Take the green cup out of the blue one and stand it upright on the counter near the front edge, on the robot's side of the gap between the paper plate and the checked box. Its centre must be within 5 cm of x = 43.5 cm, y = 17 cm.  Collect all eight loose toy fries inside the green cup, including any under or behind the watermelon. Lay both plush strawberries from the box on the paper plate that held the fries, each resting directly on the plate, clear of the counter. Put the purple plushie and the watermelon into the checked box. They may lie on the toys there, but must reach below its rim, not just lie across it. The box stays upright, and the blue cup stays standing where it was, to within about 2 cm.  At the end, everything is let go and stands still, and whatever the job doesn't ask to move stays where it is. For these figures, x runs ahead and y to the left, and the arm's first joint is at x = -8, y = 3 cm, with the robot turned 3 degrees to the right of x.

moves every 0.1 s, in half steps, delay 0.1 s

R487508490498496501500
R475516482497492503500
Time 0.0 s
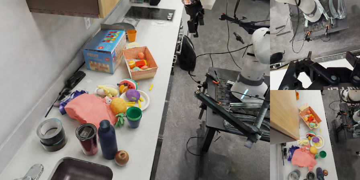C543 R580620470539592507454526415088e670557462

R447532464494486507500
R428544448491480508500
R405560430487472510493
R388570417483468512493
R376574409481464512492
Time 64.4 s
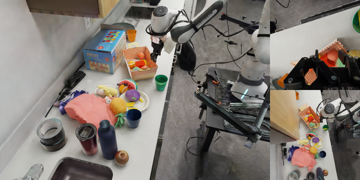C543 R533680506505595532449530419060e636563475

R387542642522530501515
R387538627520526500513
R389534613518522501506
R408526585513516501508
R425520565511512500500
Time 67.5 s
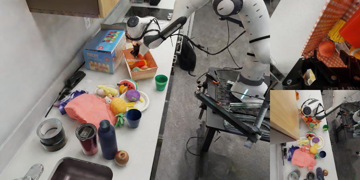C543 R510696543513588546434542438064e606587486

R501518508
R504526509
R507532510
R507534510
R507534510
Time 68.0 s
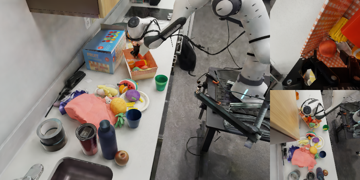C543 R509699545512588546433541438064e606588488

R507532510
R507532510
R505522507
R503514503
R503506501501502502460
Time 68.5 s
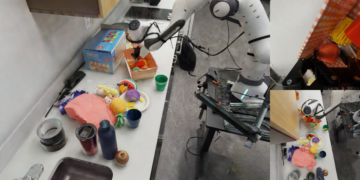C543 R510704547512588545434541438064e605590489

R502504499501502502460
R502504499501502502460
R504504498500500500460
R504502498500500500460
R504502498500500500460
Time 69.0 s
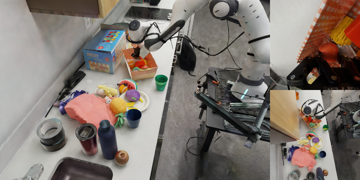C543 R510705547512588545433541438041e605590489

R504500498500500500460
R502500499500500500460
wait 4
R500492496
R499486494
R499488494
R500488496
R502488495
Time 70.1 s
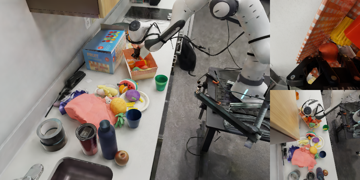C543 R510705547512588545433541438041e605590489

R503488497
R503488497
R503488497
R503492497
R506496498
R508500499
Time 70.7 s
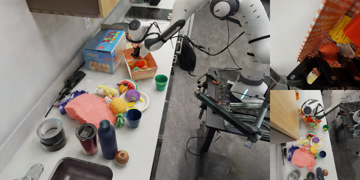C543 R509703546511588546433540438041e605590489

R506502499
R504500500
hold
hold
hold
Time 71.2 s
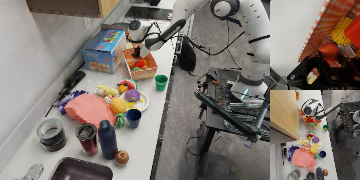C543 R510703546512588546433541438041e605589488

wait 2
R498484494
R496468491
R495438474494498501490
R493414457489496500490
R493404418483494501490
R494404385481492502490
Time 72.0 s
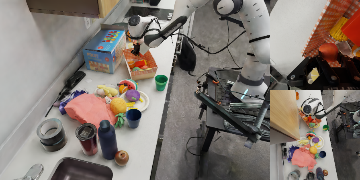C543 R510695543511589544432539438041e608585487

R498424353481490502490
R504446335481490502490
R507466327483490501490
R509476329483492501490
R508480331483494501490
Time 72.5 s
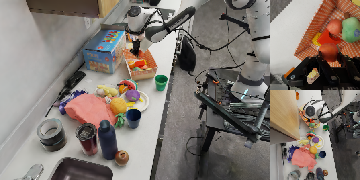C543 R508681515508593535435531431041e615577480

R507478334482496503490
R505476335482496503490
R504476337482496503490
R504476335484496503490
R502476336484496503490
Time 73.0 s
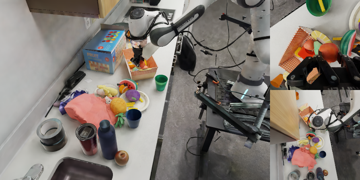C543 R508677481505597525438523425041e618573473

R499484335482496503490
R497492336479496502490
R492522349479496502490
R485548363477496503490
R476592393476496506490
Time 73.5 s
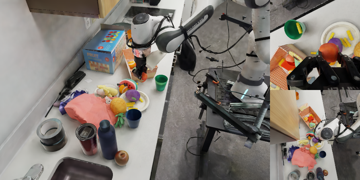C543 R510675449504599514441514420041e619573467

R469632418476496506490
R471646452478496505490
R473642472480498504490
R477606486485500504490
R477572492488500503490
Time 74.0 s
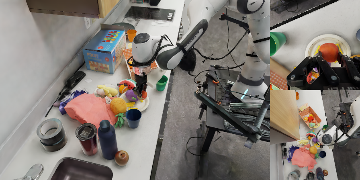C543 R509696437502600504444505418041e612578466

R483540496491498504490
R488522498493498505490
R488512498493498505490
R488508498493498505490
R487506499493498505490
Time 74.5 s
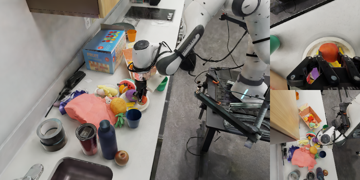C543 R509703437503600502443503418041e609581467

R487504499493498505490
R486504497495498504490
R486504497495498504490
R488516498495498504490
R492530497
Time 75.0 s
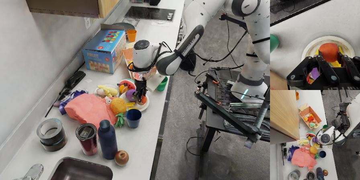C543 R508703437501600501444502417041e609581467

R497542497
R497548497
R495536498
R493524499
R492512501500500500526
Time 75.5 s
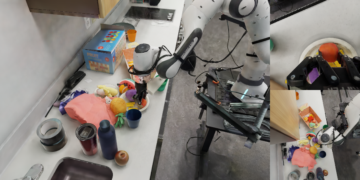C543 R509709436500600499444500417041e607583468

R492508501502500499526
R492506501502500499526
R492506501502500499519
R492506501502500499511
R490504502
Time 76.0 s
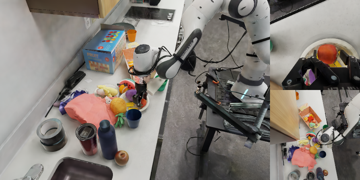C543 R509710436501600499444500417065e607584468

R492502501
R494500502
hold
hold
hold
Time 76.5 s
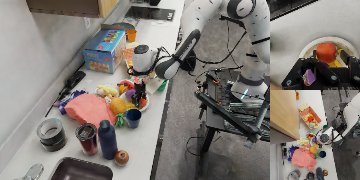C543 R507710436500600499444499417066e606585468

hold
hold
hold
hold
hold
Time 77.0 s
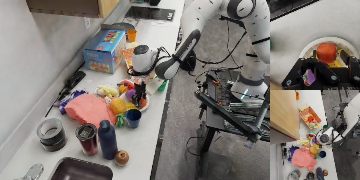C543 R508710436501600500444500417066e606584467

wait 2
R504484500501500502500
R507468501503498501500
R494442516517486504513
R480418530531476506513
R462410544535472507517
R452412551534474507509
R455434548524480505509
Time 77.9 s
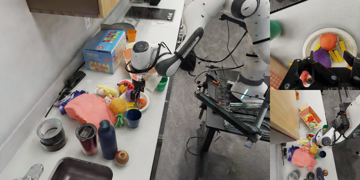C543 R504700441497599514453511413083e608582465

R462454543516484502500
R477476527509488501500
R488492514504492498500
R496500502502494499500
R500504496499494498500
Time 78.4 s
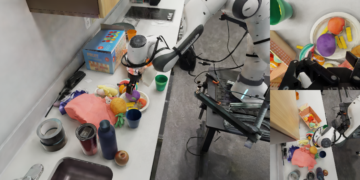C543 R498692448494597523458519411088e609582464

R500504496
R500506496
R499506498
R499504498
R499504498
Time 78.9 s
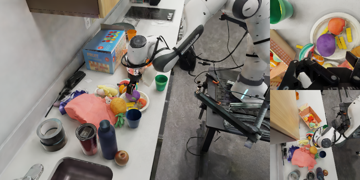C543 R498692447494597524460519410088e608582464

hold
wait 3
R493520503500498500500
R486540508499496498500
R485556511
R483564512
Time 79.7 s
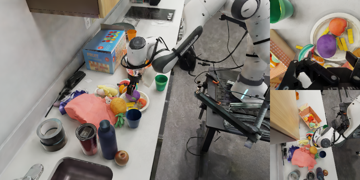C543 R498695448495597523461520410088e607583464

R486548508
R489526505
R490508502
R490496502
R490494502
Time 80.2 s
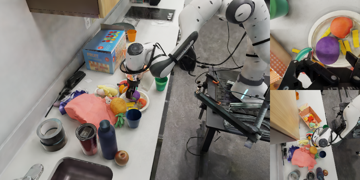C543 R497703449496597523462519410088e604587464

R492496501
R495508504
R498518505
R499528507
R499534509
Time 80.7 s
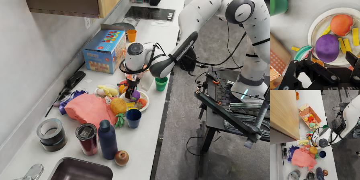C543 R496703449494597523463519409088e604587464

R499536509
R499534509
R499532509
R499532509
R499522507
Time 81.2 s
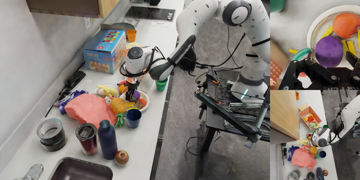C543 R496709451495597523463519409088e602590465

R500514504
R499508503501502502460
R499504503501502502460
R501504502501502502460
R501504502499504503460
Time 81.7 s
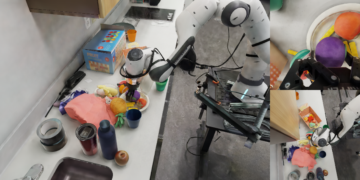C543 R495711451494597523464519409072e601591465

R501504502499504503460
R501504502501502502460
R503504501500502500460
R504502500500500500460
R504502500
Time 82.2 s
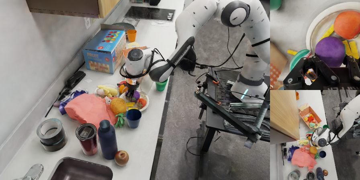C543 R495711451494597523462519409058e601591465

R504502500
R504500500
R504500500
R504494498
R506488498
R506488498
R506488498
R506488498
R506488498
R506488498
R506490498
R506492498
R506494498
R504496500
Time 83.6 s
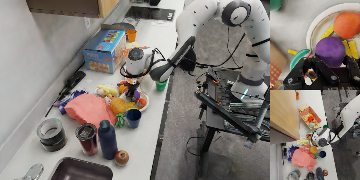C543 R495710451493597523463519409058e602590465

hold
hold
hold
hold
hold
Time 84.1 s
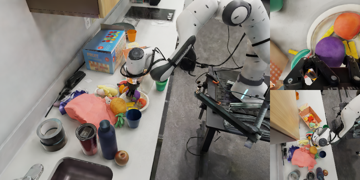C543 R496710451493597523463519409058e602589465

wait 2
R498482496
R498464494
R498428494
R498398494496500502490
R494374516493500505490
R492360536492498508490
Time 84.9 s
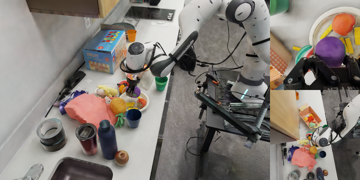C543 R496700451493597523462519409058e605586466

R492382577492498508490
R492410608490496507490
R494456639490496507490
R491488656490496507490
R491510663491496508490
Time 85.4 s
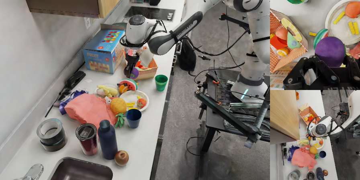C543 R493679469489598518461513409058e613577472

R493518662489496511490
R502518662489496511490
R510516661492496512490
R525512659492496512490
R535510657494496511490
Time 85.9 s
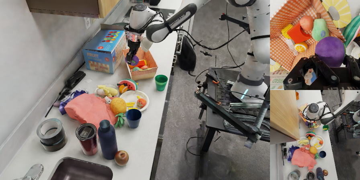C543 R495682502486598512462506408058e616576484

R541516652494496511490
R544522649495496513490
R532540621495496513490
R521556595495498513490
R503556553496498511490
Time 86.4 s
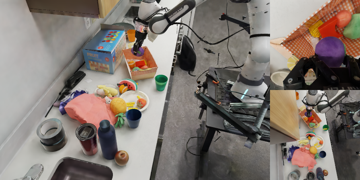C543 R504686531481598508462500407058e621576493

R486556523497498508490
R483544505499496507490
R484532498499498507490
R487520499499498507490
R486512502501498506490
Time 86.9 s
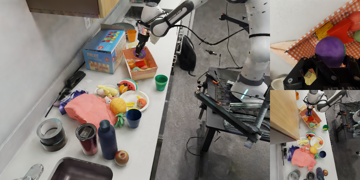C543 R507694535480598505462497407058e620578497

R485508504501498506490
R483506505501498506490
R483506505501498506490
R483506505501498506490
R485520504
R491534504
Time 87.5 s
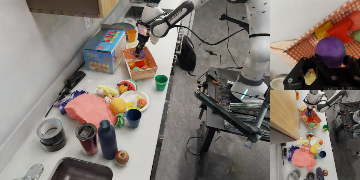C543 R506694535478597505463497407058e620578497

R493542505
R495546504
R496532506
R499518507
R501514508502500499525
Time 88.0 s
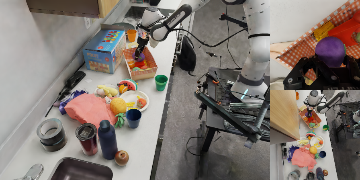C543 R504699534476597505464495407058e618580498

R501512508502500499525
R501512508502500499525
R501510508502500499518
R501506506502500499509
R497500503
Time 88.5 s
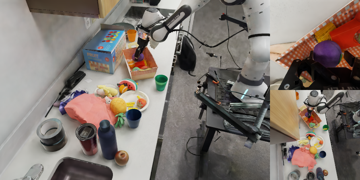C543 R505701535477597504463495407082e617581499

R496498502
R496496500
R496496502
R499496503
R499496503
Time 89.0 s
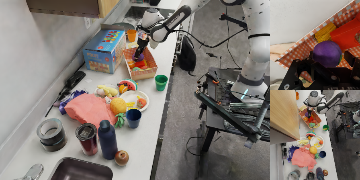C543 R505702535477597505464496407082e617581498

R499496503
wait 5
R507482497
R513462494
R515436485500510496500
R519414472501518493500
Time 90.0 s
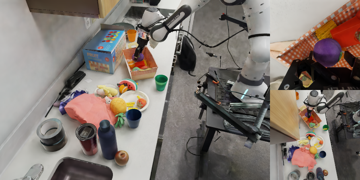C543 R504699535476597506463496407082e618580497

R517412428502528490496
R515418392503534488500
R514440350503534488494
R516460328502532488500
R521476321502534488495
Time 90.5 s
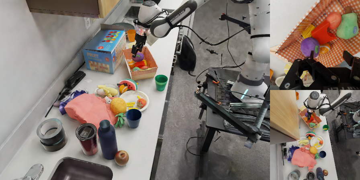C543 R503685519482598511449500414076e620574488

R525484324503536488500
R526488328503538488495
R523486329503538488500
R517486332503538488500
R511486332503538488500
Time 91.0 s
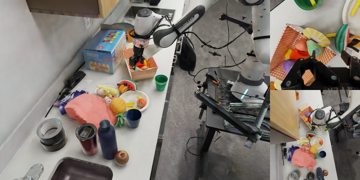C543 R504682482492599515431505427069e620572475

R505506335503540488495
R498530338503540486495
R494568368503540486493
R489596398503540486500
R486598443503534486500
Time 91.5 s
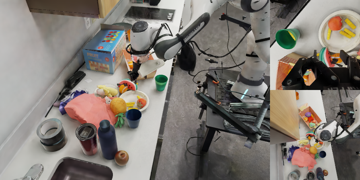C543 R507684451502598518417512446063e615576465

R486590473502528488500
R486558493501518491500
R489530500500510496500
R493508499498506496500
R498500496
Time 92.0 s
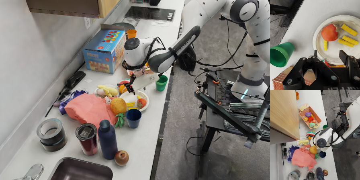C543 R505697447509598519411516458061e606584462

R502498495
R504502494
R503504492
R503506492
R502506490
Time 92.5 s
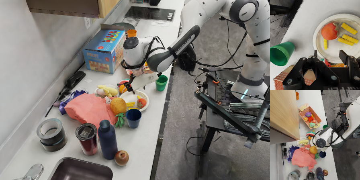C543 R505696447510598519411517459061e606585462

R501504491
R501502493
hold
hold
hold
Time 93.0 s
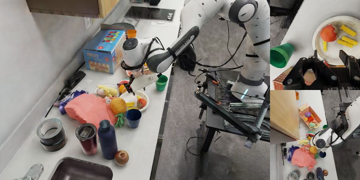C543 R505697446511598518410517459061e606585462

hold
hold
R504508505497492508464
R507516506494486516464
R511540511492486517462
R520558517495486513471
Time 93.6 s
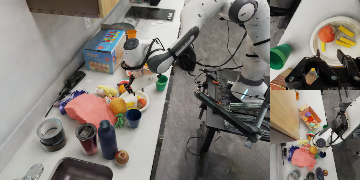C543 R504699445508598516411514457045e606585463

R522560521499490509480
R519554518501490506489
R511534515502492506500
R503518512502492506500
R500508511502492506500
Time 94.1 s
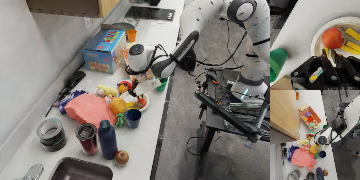C543 R507709447505599513411511455020e605585464

R498502512502494506500
R498502512502494506500
R498502512502494506500
R502510510502494506500
R505516511502496504500
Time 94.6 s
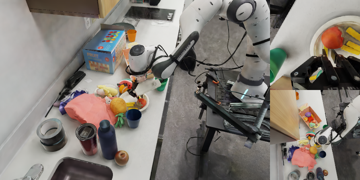C543 R506709447503599514412509454020e605586464

R506518508
R503518507
R502514506
R499510503
R498506501502498499480
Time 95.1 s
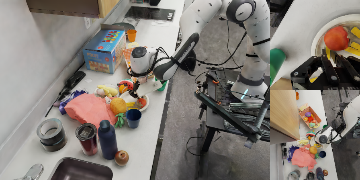C543 R507712448502599514412509453020e605586465

R496504502502498499480
R496502502500500500483
R496502502500500500490
R496502502500500500490
R497502499500500500490
R497502499
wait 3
R497498499
R497492499
R497492499
R497492497
R498494496
R499494498
R499494498
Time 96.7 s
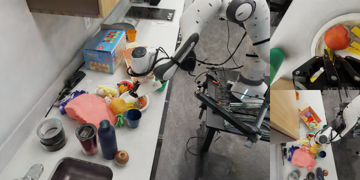C543 R507712449502599514412509453011e605586465

R499494498
R501494497
R501496497
R504496498
R504498498
R504498498
R504498500
R504498500
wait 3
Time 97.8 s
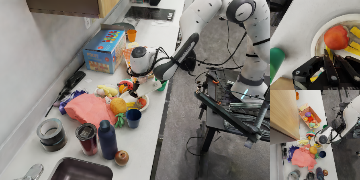C543 R507712448502599514412509453011e605586464

hold
R499482507
R497464512
R493440525498494501490
R493420534498490501490
R524412546490466502490
